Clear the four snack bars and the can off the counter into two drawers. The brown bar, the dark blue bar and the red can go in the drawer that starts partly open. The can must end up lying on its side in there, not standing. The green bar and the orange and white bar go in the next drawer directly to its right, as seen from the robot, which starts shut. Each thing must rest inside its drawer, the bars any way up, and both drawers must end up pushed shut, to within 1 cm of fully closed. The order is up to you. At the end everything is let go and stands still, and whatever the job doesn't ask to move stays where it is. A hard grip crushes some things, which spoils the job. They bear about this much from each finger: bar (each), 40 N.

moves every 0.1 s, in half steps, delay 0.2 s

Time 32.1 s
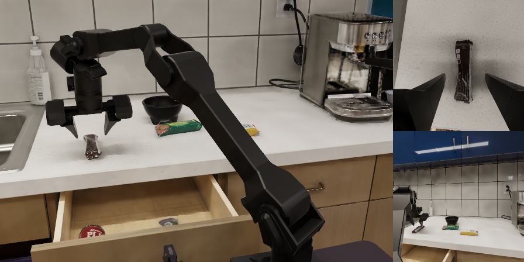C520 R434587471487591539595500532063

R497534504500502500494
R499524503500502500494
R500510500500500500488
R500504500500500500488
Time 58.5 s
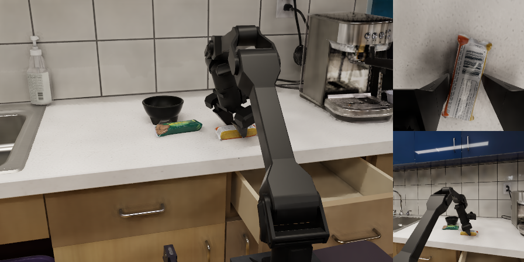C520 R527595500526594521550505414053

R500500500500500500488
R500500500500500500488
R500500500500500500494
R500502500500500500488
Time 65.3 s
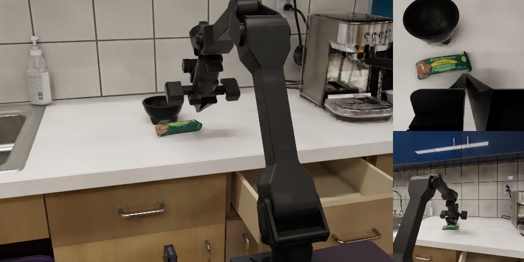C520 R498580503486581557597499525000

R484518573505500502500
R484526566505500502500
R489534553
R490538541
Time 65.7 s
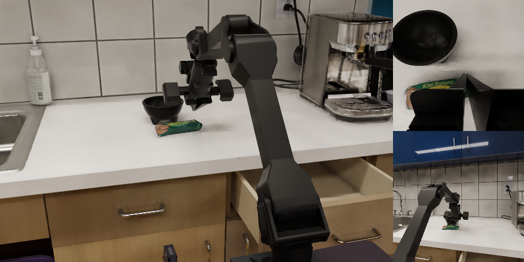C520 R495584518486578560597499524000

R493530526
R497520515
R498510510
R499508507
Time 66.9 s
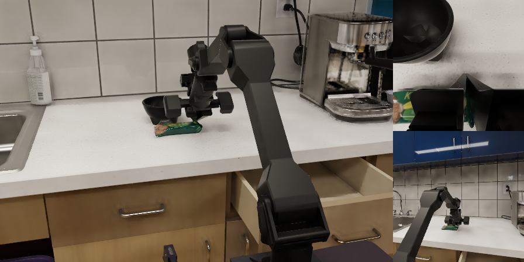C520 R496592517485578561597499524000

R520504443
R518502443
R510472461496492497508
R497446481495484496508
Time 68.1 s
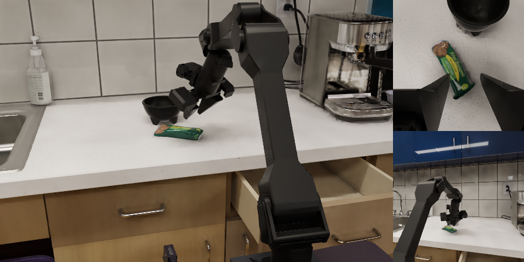C520 R494581498466587536567496574053

R488496490493470495511
R492498493495480496500
R496500497499490498500
hold
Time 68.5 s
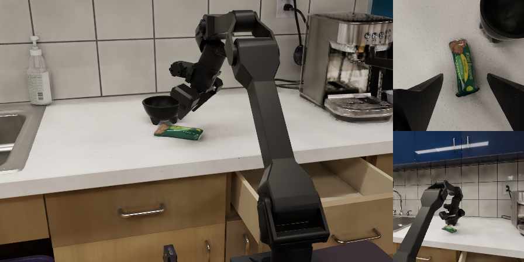C520 R491580495462590521544498590070

hold
hold
hold
R491514505501498497500
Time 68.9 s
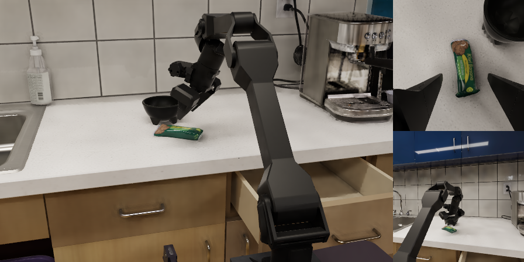C520 R490580495462590519541498591071

R482528514504496495500
R478540518506496495500
R478546518506496495500
R486546512
R493544508
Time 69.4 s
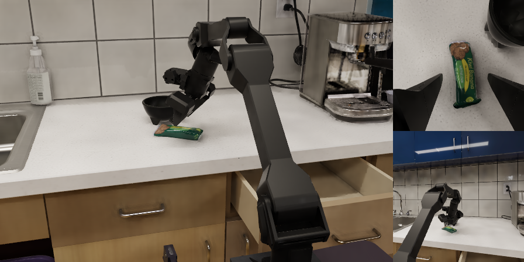C520 R487586497464591521539494592071

R496532505500500500494
R499524503500500500494
R498512501500500500488
R500504500500500500488
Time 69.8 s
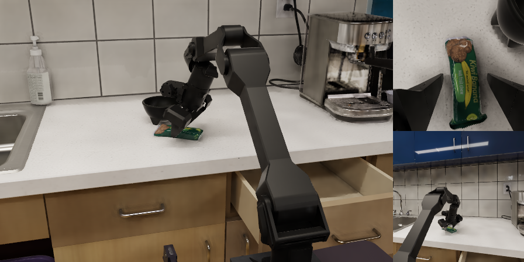C520 R486594499465591522538493592065

R502500499500500500494
R501500502500500500488
R500500500500500500488
R500500500500500500488
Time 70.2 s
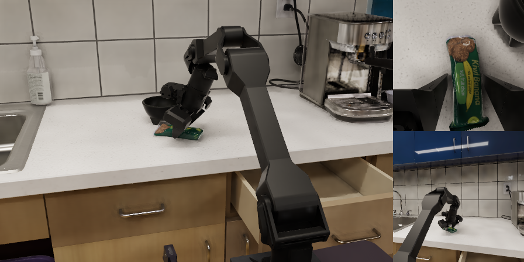C520 R486595499465591522538493592049

R500500500500500500488
R500500500500500500494
R500500500500500500488
R500500500500500500494
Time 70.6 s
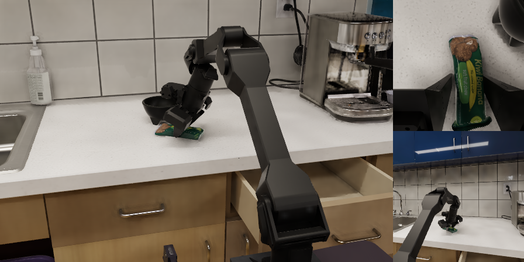C520 R486595499465591522538493592039

R512488496500502500494
R523478493497504499494
R554462482496510497504
R579446475496516497500
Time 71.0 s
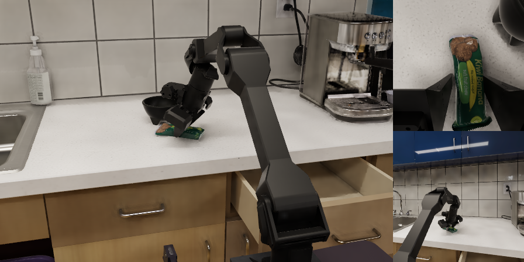C520 R487594498465591521539494592039

R604456462495526498500
R619472455494534501500
R625492445494538501500
R625504441494540501500
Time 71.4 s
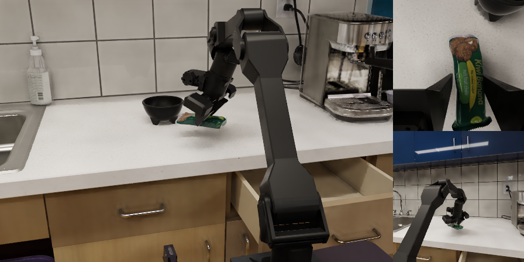C520 R504585493469592523551496586039

R622508431496540500500
R620510423496542502500
R612508416498542501500
R610508412500544500500
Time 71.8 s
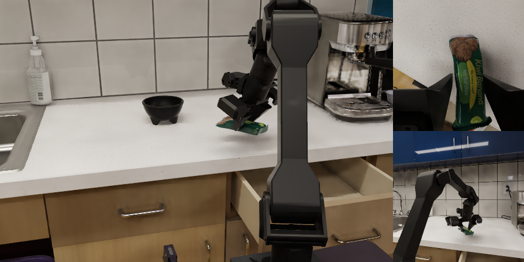C520 R528585480476593527573499568039

R603510407501544497500
R598512403503546496500
R582526413499540494500
R568538427496536493500
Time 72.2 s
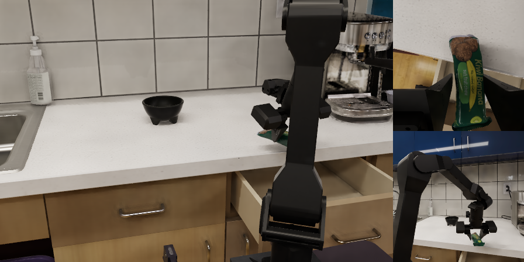C520 R550586462486593533590498543039

R548558453493526490500
R539570476494518492500
R522586504495510496500
R514596522
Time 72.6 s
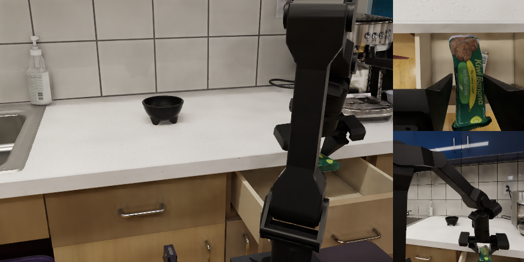C520 R563594449499594533597494522039

R502606530501500502500
R495608530505496504500
R488610524510494506500
R486610516515492508500
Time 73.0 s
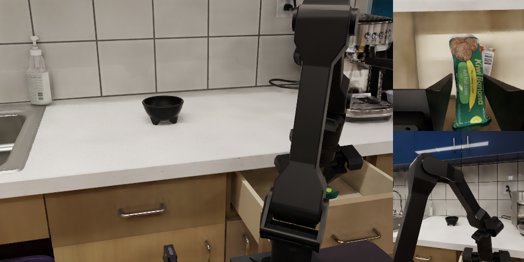C520 R565614453500595532598493520039

R485584510513492504500
R488558508509494500500
R492528506504496500514
R498512501502498499514
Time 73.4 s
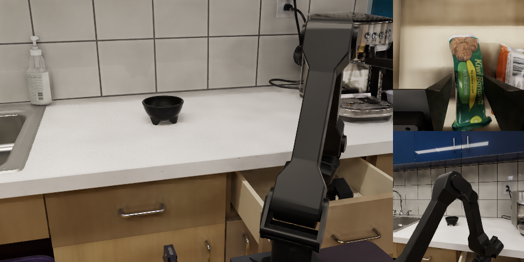C520 R562633456495592540597495523039

R499502498500500500509
hold
hold
hold
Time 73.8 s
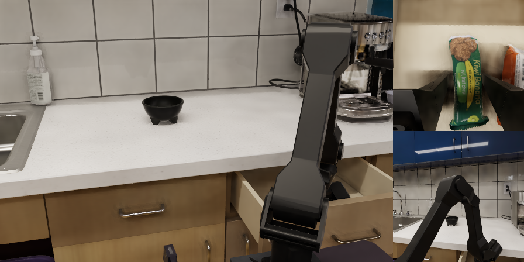C520 R562635457495591541597494524052

R499486498
R495470496
R494454496
R493450495498498501500
R488436486495496503500
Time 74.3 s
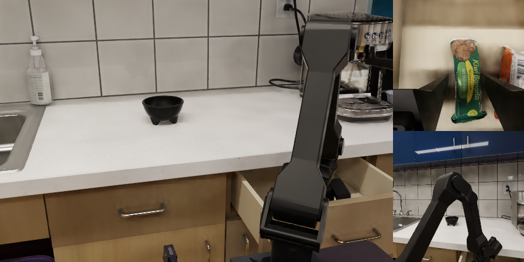C520 R561632456495591541597494525052

R483424480494496505500
R482426469488498508500
R484438456484500508500
R483438437478500509500
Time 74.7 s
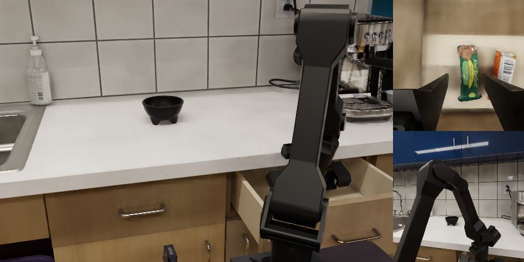C520 R558619453492593537596498526052

R480436421471500510500
R479446410477504503494
R480458407485506497494
R482476412491504491490
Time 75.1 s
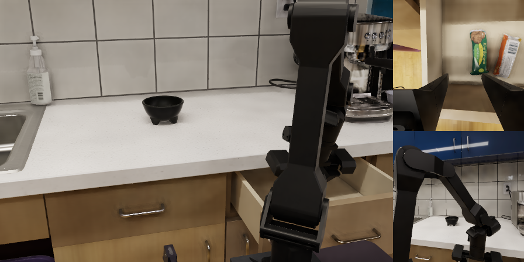C520 R554606440486597522596509526051

R480488413490504489500
R485504427493504490494
R487514439495502491500
R492526457499500494494
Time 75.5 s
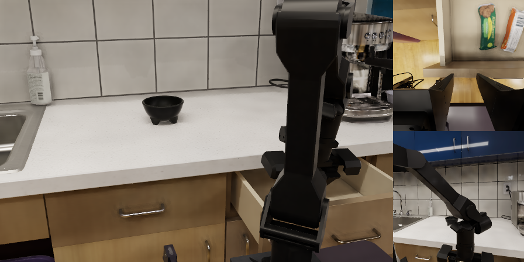C520 R551601422492599515597505523038

R494532471
R497542486505498497500
R495550496508496498500
R496550505511496499500
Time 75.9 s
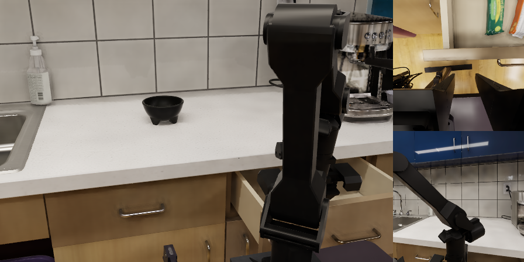C520 R549607414496599514597501522032

R495546512510496502500
R494526519510498502500
R494508523510500502500
R495498525510500502500
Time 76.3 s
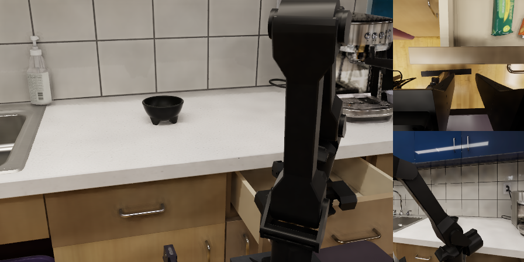C520 R548616415495598521597499525032

R494500523508500503500
R493500526508500503500
R493498530510500502500
R490498539515500503500
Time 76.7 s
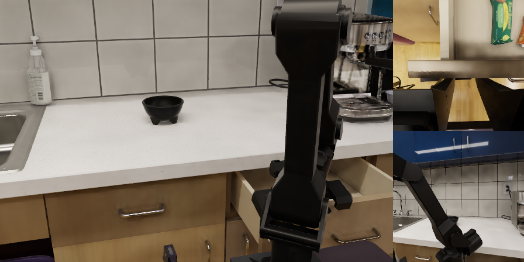C520 R547616419494596526597499525032

R490496546519500506500
R486496552524500508500
R486498556528500506500
R484498565533500508500
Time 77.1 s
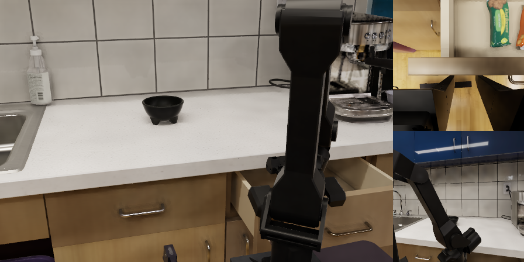C520 R545617426492593535597499525032

R483496572534500510500
R483494572534500510500
R484494573536500509500
R482494574536498509500
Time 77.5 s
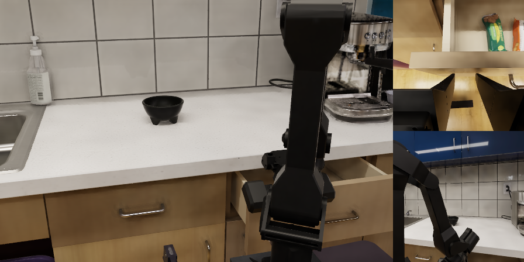C520 R542617439487583554597499524032

R482494574537498510500
R482494574539500510500
R482492574538500508500
R482494574536500509500
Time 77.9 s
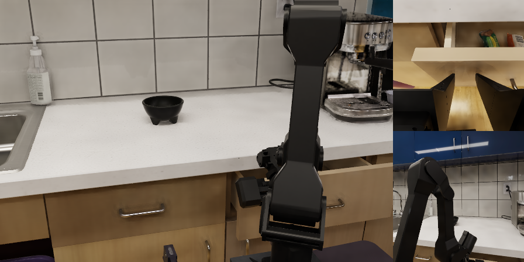C520 R538617453482567572597499524032

R483492576536500509500
R485492559528500506500
R489494544518500504500
R493496530511500503500
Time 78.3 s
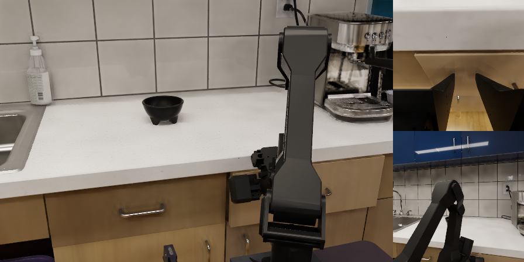C520 R535617467479547586597499524032

R496498527508500503500
R498500514
R499498507
hold
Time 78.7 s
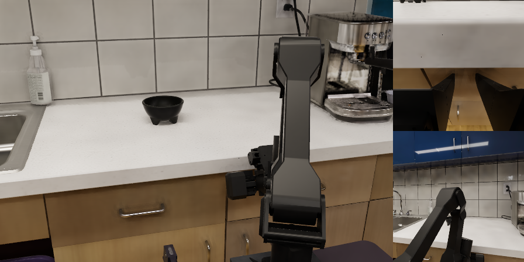C520 R533616473478540589597499524032

hold
R501504484490500498500
R503508467483500497500
R501500454476498497513
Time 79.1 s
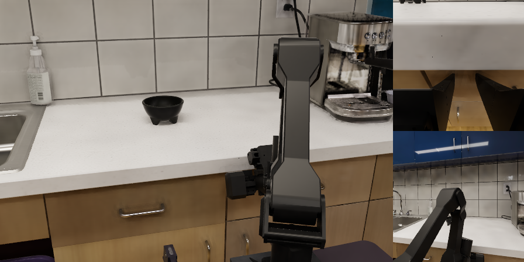C520 R533616473478541589597499524032

R501490453475498495513
R498476447475498495526
R495466442474498493519
R496462444478498493529
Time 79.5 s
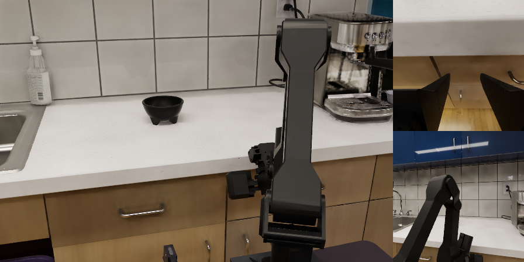C520 R533615464479555581597501525052

R495462446483496493516
R497470459491496496510
R500480469494498496500
R502490486
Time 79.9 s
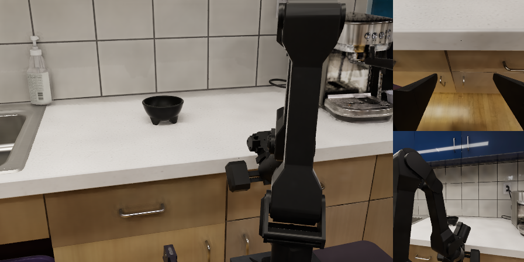C520 R532608454480566572596500527087

R501496497
hold
hold
hold
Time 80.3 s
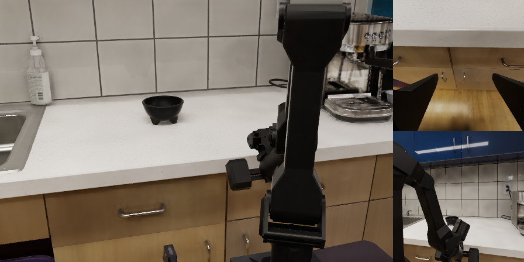C520 R532606451480568571596500528086

hold
hold
hold
hold
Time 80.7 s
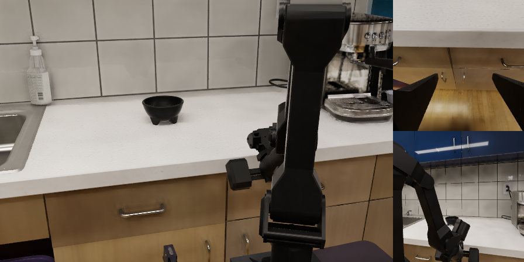C520 R532606451480568571596499528086

hold
hold
hold
hold
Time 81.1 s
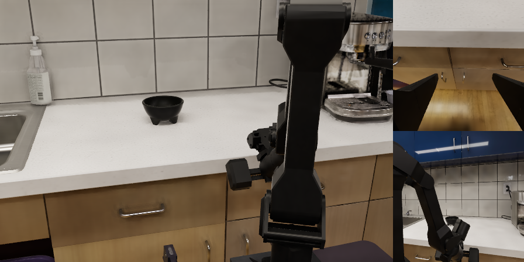C520 R532606451480568571596499528086

hold
hold
hold
hold
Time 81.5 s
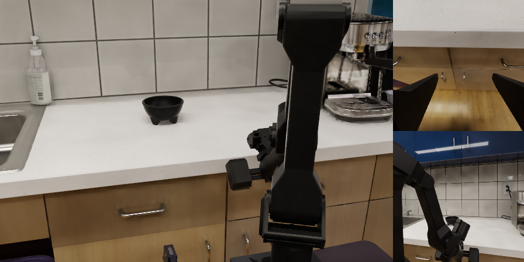C520 R532606451480568571596499528086

done
